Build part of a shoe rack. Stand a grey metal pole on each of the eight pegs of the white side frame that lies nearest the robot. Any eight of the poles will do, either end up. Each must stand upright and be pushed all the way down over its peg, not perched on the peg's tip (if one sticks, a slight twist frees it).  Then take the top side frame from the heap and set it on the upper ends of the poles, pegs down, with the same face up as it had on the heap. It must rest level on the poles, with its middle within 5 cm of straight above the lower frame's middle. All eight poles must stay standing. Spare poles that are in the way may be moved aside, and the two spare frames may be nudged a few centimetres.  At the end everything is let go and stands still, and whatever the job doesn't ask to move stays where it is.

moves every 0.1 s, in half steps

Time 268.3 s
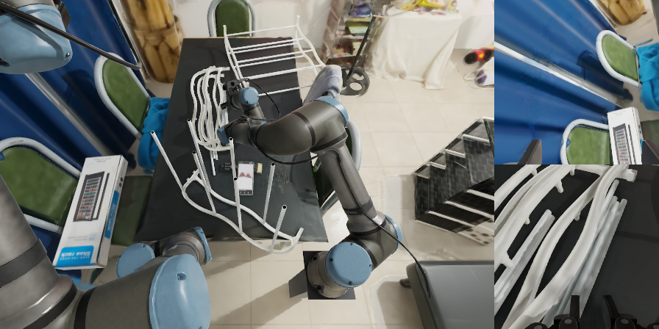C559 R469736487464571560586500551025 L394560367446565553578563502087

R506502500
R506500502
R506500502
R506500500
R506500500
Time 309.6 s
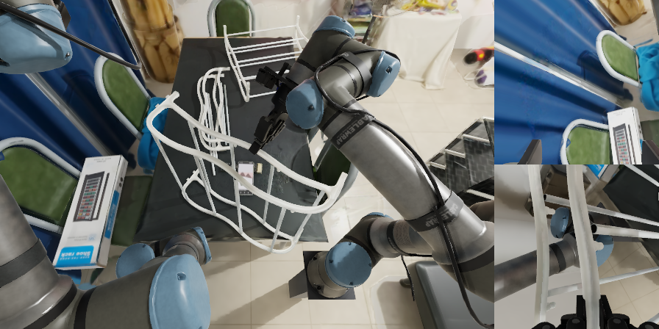C559 R501628336445567450538573556015 L394560367446565553578563502087

R500506500
R500500500
hold
R500498500
hold
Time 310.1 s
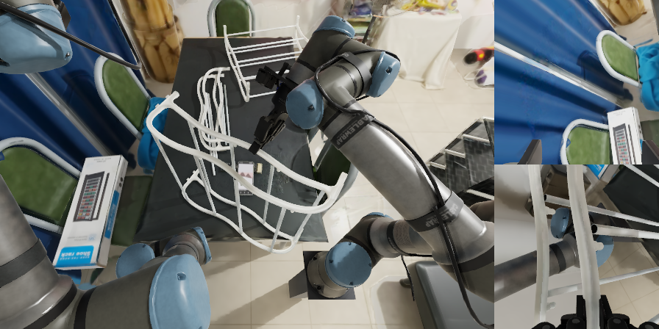C559 R500628336445567450538573556015 L394560367446565553578563502087

hold
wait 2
R500500500499500502524
R500500500499500502524
R500500500499500502524
R500500500500500500514
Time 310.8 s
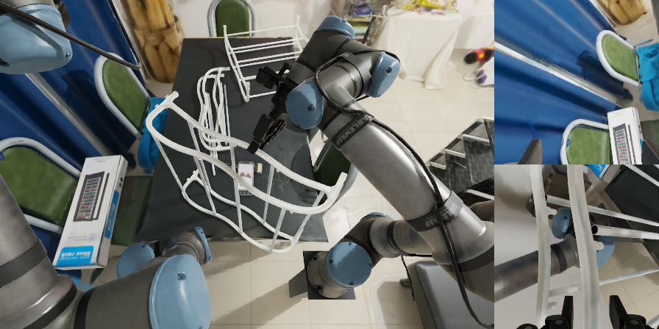C559 R500628336445567450538574556038 L394560367446565553578563502087

hold
hold
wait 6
R517480515
R533460530
R540418536
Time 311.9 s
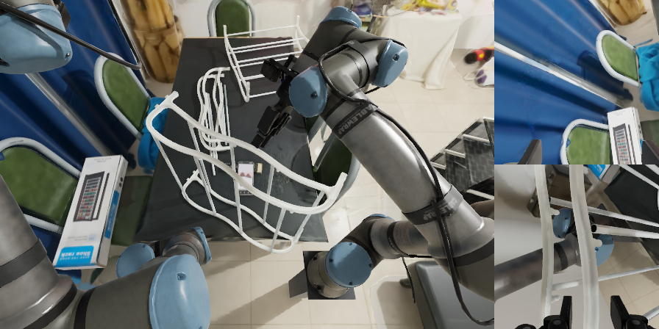C559 R504623339445567450538574556039 L394560367446565553578563502087

R531394530
R517420515
R507468506
R502504501
hold
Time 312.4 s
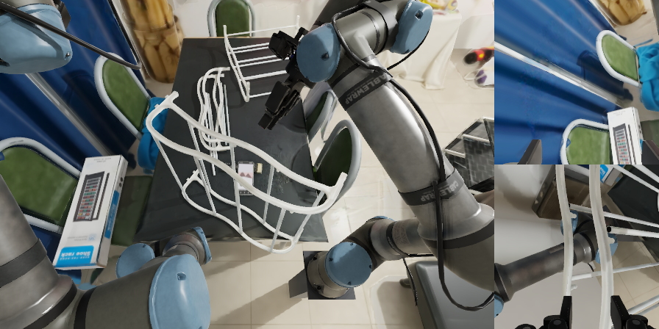C559 R507611341445567450538574556039 L394560367446565553578563502087

hold
hold
hold
hold
hold
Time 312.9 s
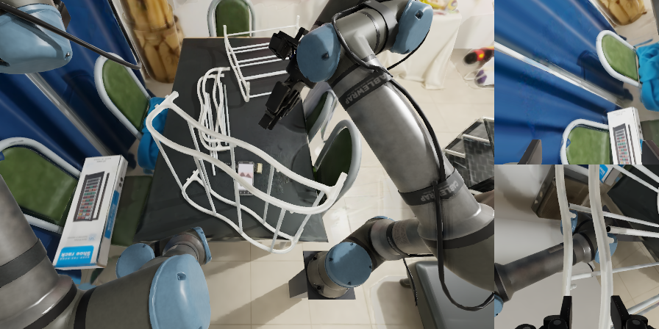C559 R507611342445567450538574556039 L394560367446565553578563502087

hold
hold
hold
hold
hold
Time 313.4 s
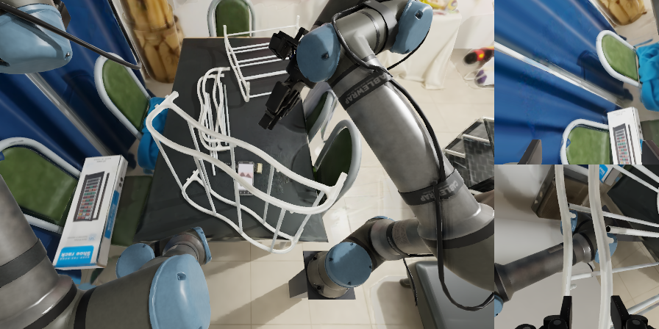C559 R507611342445567450538574556039 L394560367446565553578563502087

done
